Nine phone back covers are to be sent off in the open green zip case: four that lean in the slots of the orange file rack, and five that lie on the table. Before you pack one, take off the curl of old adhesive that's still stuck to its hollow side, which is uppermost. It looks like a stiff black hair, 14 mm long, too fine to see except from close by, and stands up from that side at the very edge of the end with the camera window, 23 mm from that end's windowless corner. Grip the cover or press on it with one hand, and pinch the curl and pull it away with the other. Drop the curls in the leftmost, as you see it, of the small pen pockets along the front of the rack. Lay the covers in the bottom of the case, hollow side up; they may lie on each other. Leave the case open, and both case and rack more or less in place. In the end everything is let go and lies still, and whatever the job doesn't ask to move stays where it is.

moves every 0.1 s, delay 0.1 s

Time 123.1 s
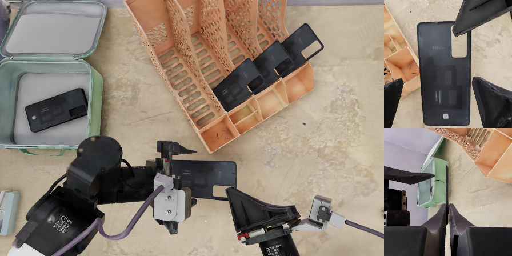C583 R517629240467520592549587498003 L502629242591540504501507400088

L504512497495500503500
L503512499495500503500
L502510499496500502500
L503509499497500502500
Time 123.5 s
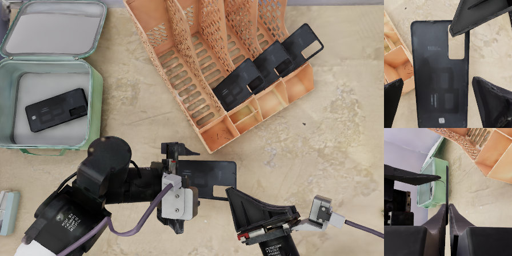C583 R517629240467520592549587498003 L503632241590543502500504400088

L503508500497500502500
L504509500497501502500
L504510501497501502500
L503507501
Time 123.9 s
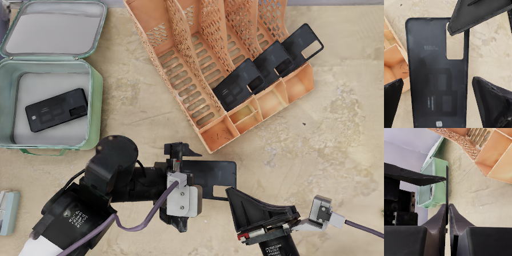C583 R517629240467520592549587498003 L504634241590544500500501400088

L502502501
L501499501
L501498502
L501498502
L501498502
L501498502
L501498502
L501498502
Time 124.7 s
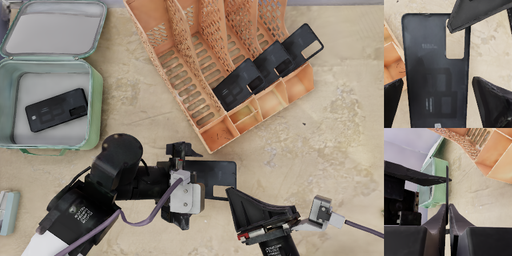C583 R517630240467520592549587498003 L505636240589545499499500400088

L500497502
L500497501
L500498501
hold
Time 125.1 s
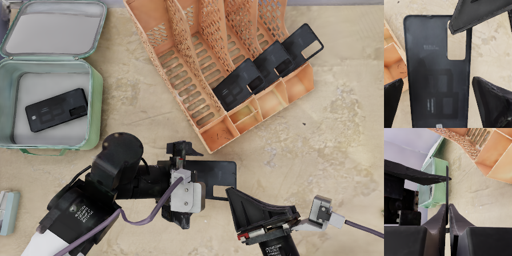C583 R517630240467520592549587498003 L505636241589545499499500400088

hold
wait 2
L500500500500500500472
L500500500500500500472
L500500500500500500480
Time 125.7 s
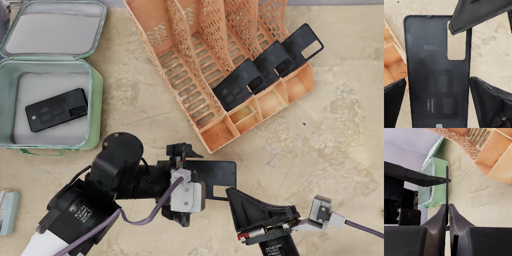C583 R517630240467520592549587498003 L505636241589545500499500400078

L500499499500500500485
L500499499500500500485
L500499499500500500485
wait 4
R500500501499500500527
R500500501499500500527
R500500500499500500523
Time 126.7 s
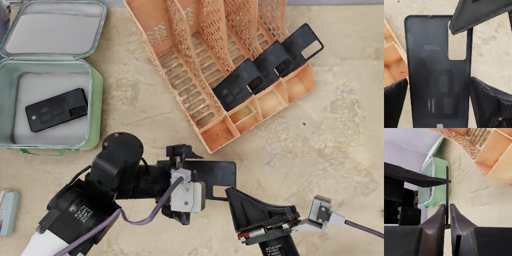C583 R517630240467521592549587498016 L505636241589545500500500400076

hold
hold
hold
R500498501
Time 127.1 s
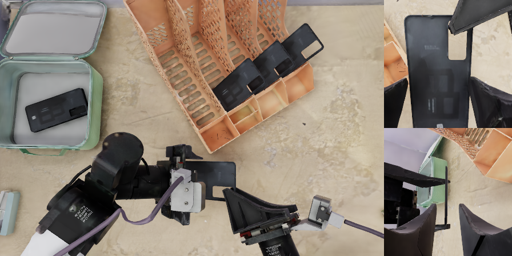C583 R517630239467521592550587498029 L505636241589545499500499400076

R505494500502500503500
R510490499503501505500
R518484496506501507500
R525483494508500507500
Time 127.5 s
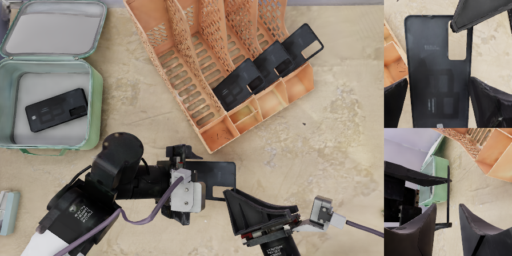C583 R518628239466520592548588499029 L505636241589545499500499400076

R516487492514488496500
R503491491519476485500
R493496494525466472500
R487498494529460465500
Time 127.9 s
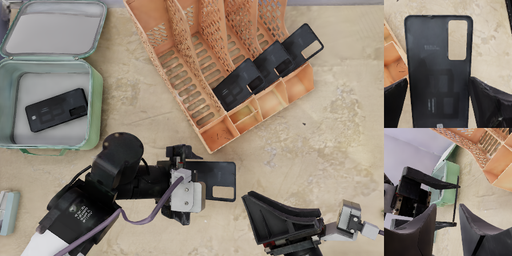C583 R525622238459509591547587513029 L505636241589546499500499400076

R487497493532456461500
R485495492534453459500
R484490492534451459500
R485485493535450460500
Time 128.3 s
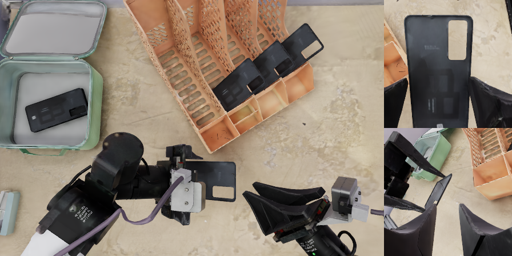C583 R525626241435512575565560547029 L505636241589546499500499400076

R488486492534451461500
R492490493532453462500
R494492494529459467500
R495491496526464471500
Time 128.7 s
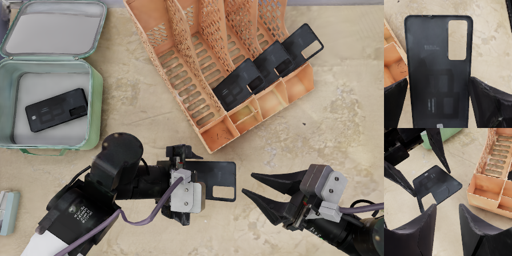C583 R522621243415524547552519583029 L505636241589545500500500400076

R492494500521473479500
R489495506517481486500
R484505505511488492500
R480512504507492496500
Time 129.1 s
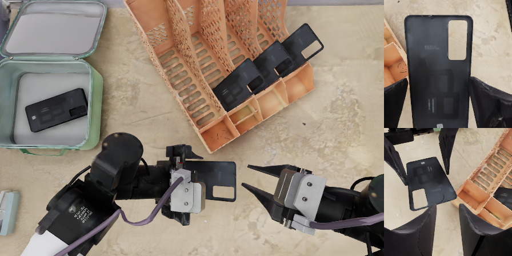C583 R520619245412535532532493595029 L505636241589545500500500400076

R481513501504494498500
R485513503504497499500
R492509504504499500500
R495506504503500500500
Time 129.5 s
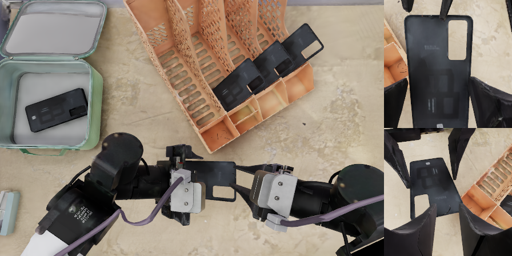C583 R514623244411537526525492597029 L505636241589545500500500400076

R498503504503500500500
R498501504
R498501503
R498501503
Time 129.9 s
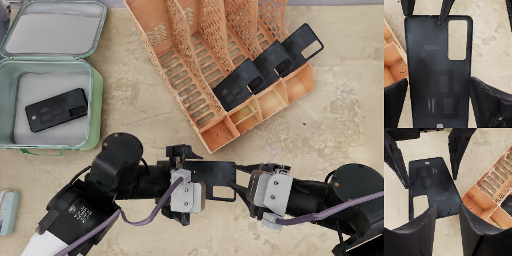C583 R514624245411537526525491596029 L505636241589545500500500400076

R498501502
R499502501
R500502500
hold
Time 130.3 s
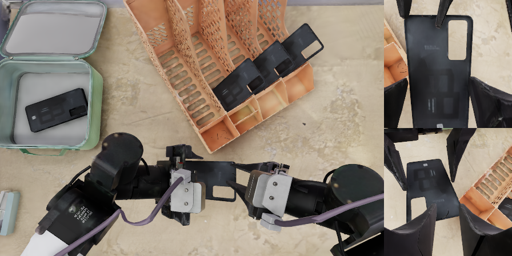C583 R513624245411536527525489596029 L505636241589545500500500400076

hold
hold
R500502500500500500472
R499503501500500499472
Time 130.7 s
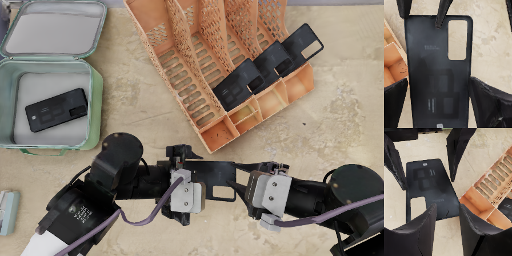C583 R513624245411536527525489596023 L505636241589545500500500400076

R499503501500500499483
R499502501
hold
hold
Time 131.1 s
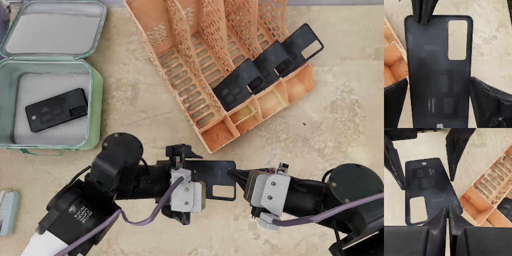C583 R513625246411536528525488596002 L505636241589546500500500400076

R499500499
R499499499498501499500
R496494499
R494490499
R492485497
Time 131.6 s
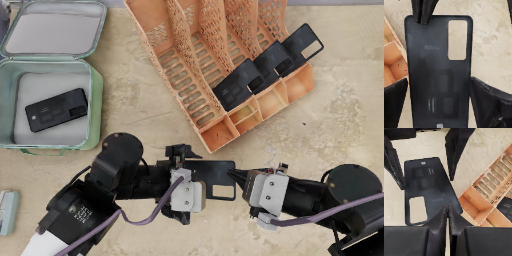C583 R513625246412537528525487596002 L504636241589546500501500400076

R490480496498499501500
R498477494 L500500499500502499490
R509474494 L497502498499502500490
R514478503497505500500 L479508502498501504490
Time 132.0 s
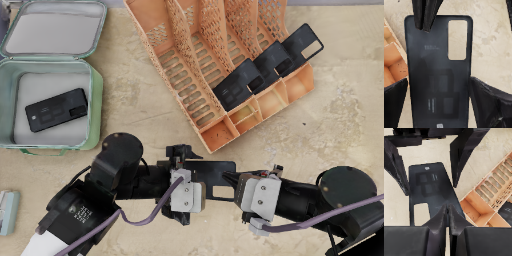C583 R510623245411538526523487596002 L505636241589545500500500400076

R516480511498510499500 L463512507497500508490
R509496523495515496500 L440515519497497512490
R504513534491519492500 L426515527497495514490
R499528542487523490500 L419518528496494515490
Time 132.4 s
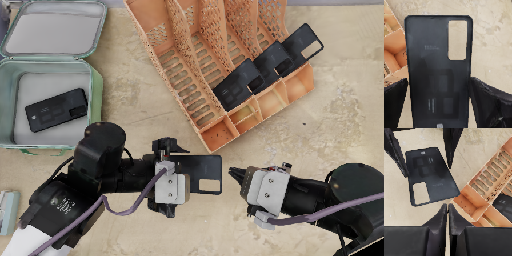C583 R513622248415542532530489595002 L495635246587549503503501400076

R497538545485525488500 L418524524493495516490
R495535544486524489500 L418529520490496517490
R494528546489524490500 L419528519490496517490
R493521542493520494500 L418527519490495517490
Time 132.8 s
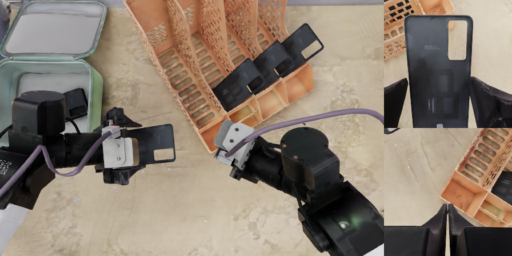C583 R512638260429559539546497588002 L471636260581558512513503401076

R492519535496516497500 L417526518490495517490
R495519524499511500500 L416526518490494517490
R495516521502507503500 L416526517489494517490
R495515517504505504500 L417526515488494517490
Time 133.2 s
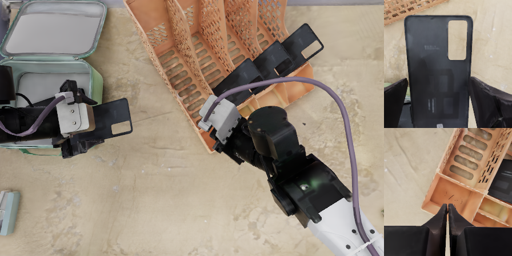C583 R510650268440568542557499582002 L447639273571568520522505403076

R498522511502504503500 L418525514487494516490
R500522506500503502500 L421525515488494515490
R501517504499503502500 L423525516489494514490
R500505505500503503500 L438536513492495511490
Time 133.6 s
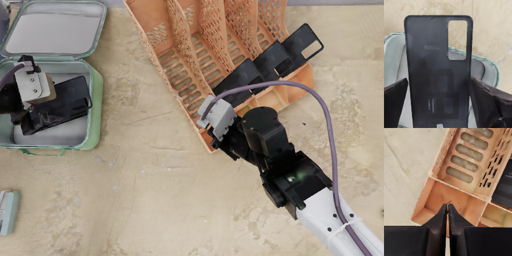C583 R510658269441568543558499582002 L423641285559576526531509405076

R499497505501503503500 L451545511494497509490
R499495505501503503500 L472560497492499505490
R499495504500503503500 L485569492491500503490
R500496504500503502500 L492569486490501502490
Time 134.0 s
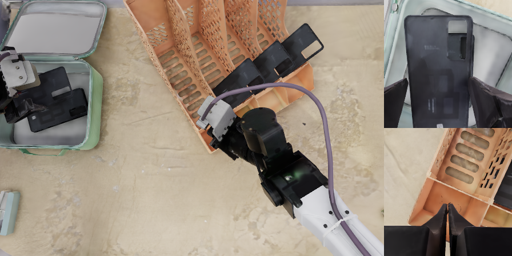C583 R510659270440567544558498582002 L410650291553580529534511407076

R501497503500503502500 L493564485490500501490
R500497503500502502500 L493551487492500501490
R500497502 L494542486492500501490
R500498501 L494532485492500501490
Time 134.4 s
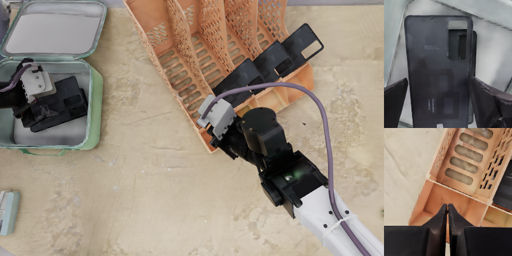C583 R509659270440566545559499581002 L410663290553581526534508406076

L494527484491500501490
L495525483491500501490
L495524482490500501490
L495524481490500501490
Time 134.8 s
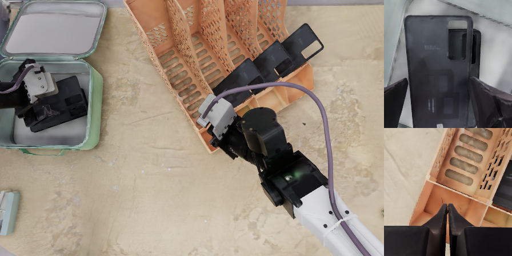C583 R509659270440566545560500580002 L409664291552581527534510406076

L495524481490500501490
L496522482490500500490
L497514485493500500490
L498505490496500500490
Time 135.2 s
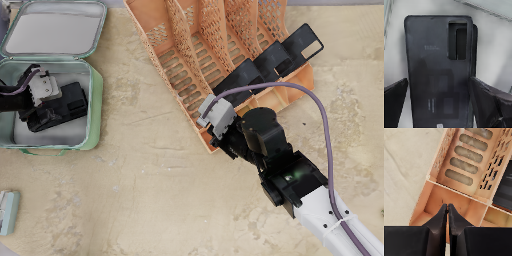C583 R509659270440566545560500580002 L409670288552583522534504406076

L500498495
L501495499
L501495499
L501496499
L501496499
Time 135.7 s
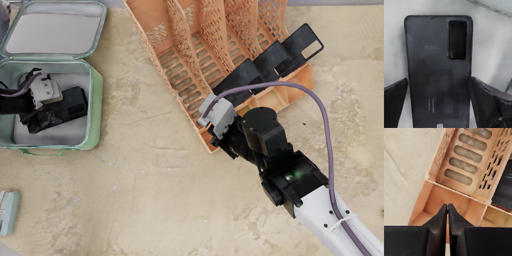C583 R510659270440566545560500580002 L408672287552583520534502406076

L501496500
L500496502
L500496503
L500496503
L500496503
L500496503
L500496502
L500496502
L500496502
L500497502
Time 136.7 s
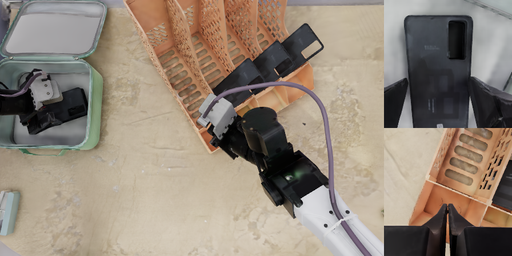C583 R509659270440566545560500580002 L408671286552583519534501406076

L500498502
hold
hold
hold
R500499500500500500528 L501500501500500500514
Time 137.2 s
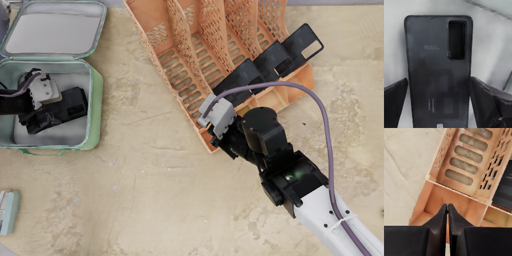C583 R509659270440566545560500580002 L408671286552583520534501406076

R500499500500500500528 L501500501500500500513
R500499500500500500523 L500500501500500500512
hold
hold
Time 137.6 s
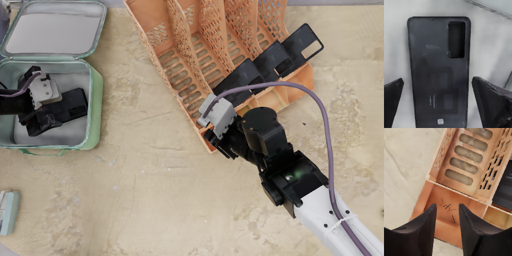C583 R509659270440566545560500580028 L408671286552583520534501406088

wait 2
R501500499 L501499500
R502501497499501499500 L501498499499500499500
R503491493497501498500 L503486494497500498500
R505482489496501497500 L505474488494500498500
R502464491497501501500 L505451490496500498500
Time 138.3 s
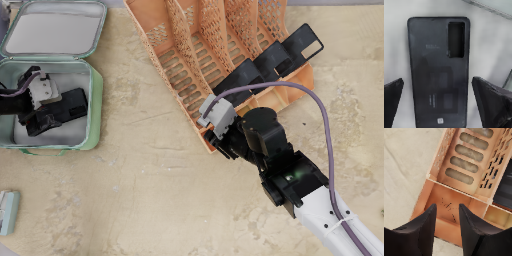C583 R510659269440567544560501580028 L408669286552583519534501406088

R496446498501501506500 L505433492498500498500
R503448511500505514500 L513432494502501497500
R514459519496508521500 L521440493504502495500
R531476528490513526500 L539460479501504491500
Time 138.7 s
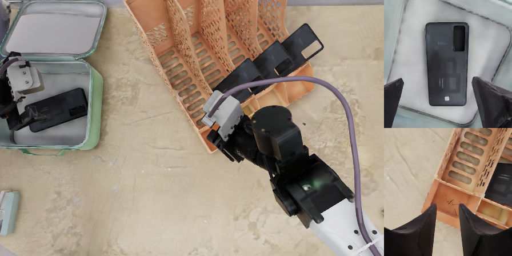C583 R511646269437563545560504580028 L408652288551583523534505406088

R539485534488516529500 L551475473499506488500
R538487535488516532500 L561484468499507486500
R536491533488515533500 L563487467499507485500
R533498530487514532500 L560487471501506486500
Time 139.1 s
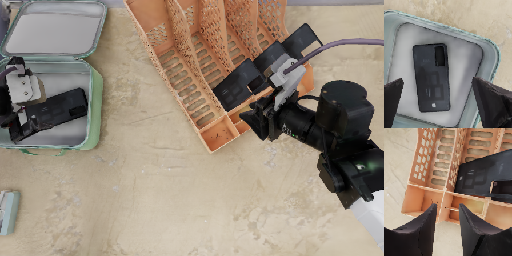C583 R527639281432550553571526565028 L421643280558579520528504404088

R533503529486513530500 L558485476502505486500
R528504526488511526500 L557485477502505486500
R523503523489510524500 L558486477502505485500
R515503520492508519500 L556487477501505486500
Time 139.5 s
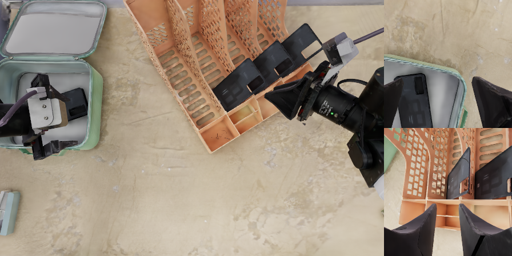C583 R540639291430538560571551549028 L438638270567572518521504402088

R510504519494507516500 L554488477501505486500
R498509517496504511500 L547489480501504488500
R490513517498502507500 L540492482500504489500
R482517515498501504500 L529496488499502491500
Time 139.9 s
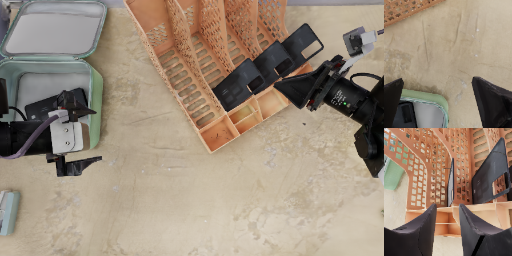C583 R544640296430532564566563541028 L453633262575565515515505401088

R478517515499500503500 L521499493498502493500
R477514513 L513503496497501495500
R481512513 L509504498497500496500
R486509513 L507504498497500496500
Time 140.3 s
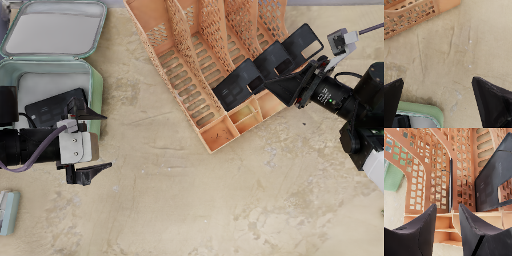C583 R539645297428532562564566540028 L457631260577562514514505401088

R489509512 L506504498497500496500
R489510510 L506503498498501496500
R488512508 L506504497498501497500
R490512507 L505503498498501497500
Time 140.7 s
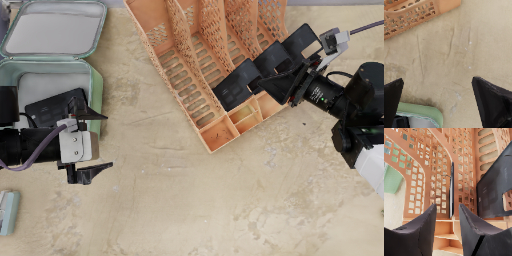C583 R537646299428531563564565541028 L458632260578561514514504401088

R493511506 L503502499
R495511505 L502501500
R496511505
R496511504 L500502501
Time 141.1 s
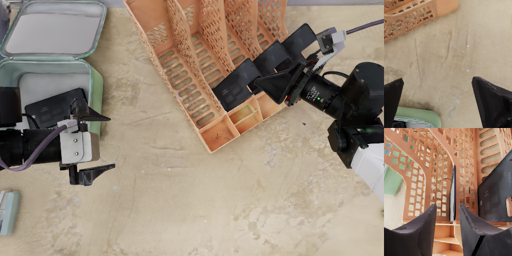C583 R535646299429530563564565541028 L459632259579559513514503401088

R496511504 L500503500
R497510503 L499503500
R498506502 L499503500
L499503500
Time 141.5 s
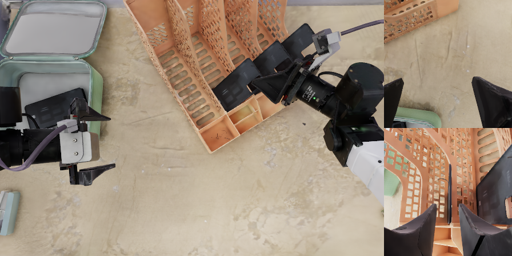C583 R535649300429531564564566539028 L459632259580559513514503401088

R500498501 L500503500
L500503500
L499503500
L500502500
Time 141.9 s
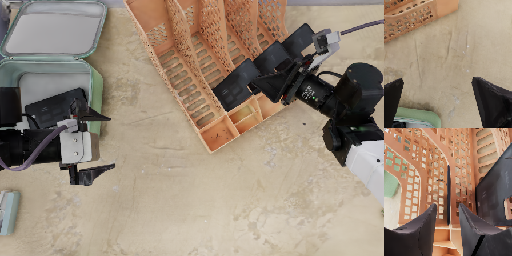C583 R535649300430531564565566539028 L459632259580559513514503401088

hold
hold
hold
hold
R500499499499499500472
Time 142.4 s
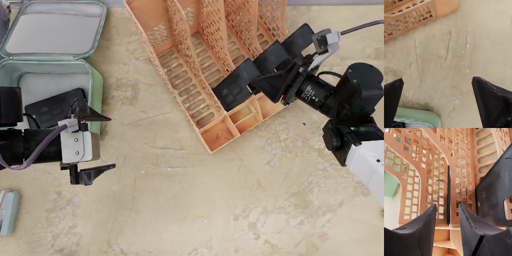C583 R535649300430531564565566539028 L459632259580559512514502401088

R500499499499499500472
R500499499499499500483
hold
hold
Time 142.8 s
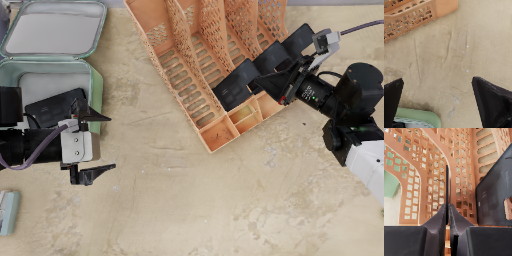C583 R535649300430531564564566539003 L459632259580559512513502401088

hold
hold
hold
R500500498498499500498
R500500496497498500498
